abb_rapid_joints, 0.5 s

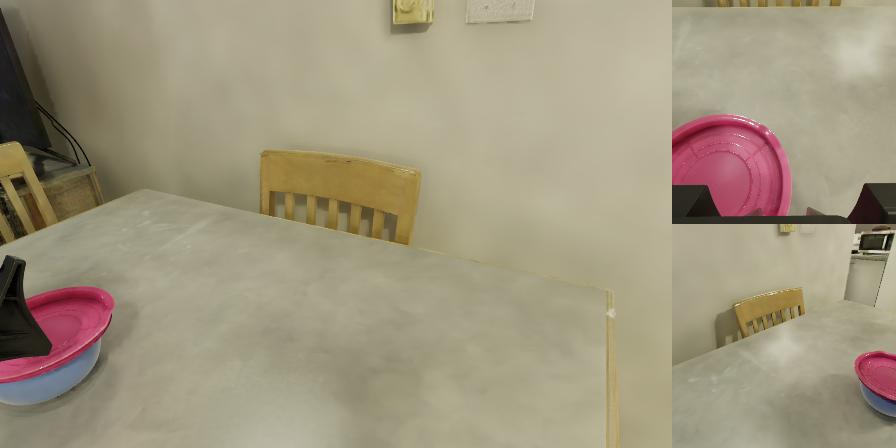R joints -1 88 49 -1 0 0, 398 -5 124, 77 -1 -64, -1 -100 1, 39. Camera 283 -486 423, 76 48 -45, 51 -86 -6
MoveAbsJ [-0.6,87.9,49.3,-1.4,0.1,-0.2], vmax, fine, tool0;
g_MoveTo 39.2;

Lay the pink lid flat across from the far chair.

MoveAbsJ [-0.8,97.3,50.3,8.4,0.5,0.0], vmax, fine, tool0;
g_MoveTo 39.9;
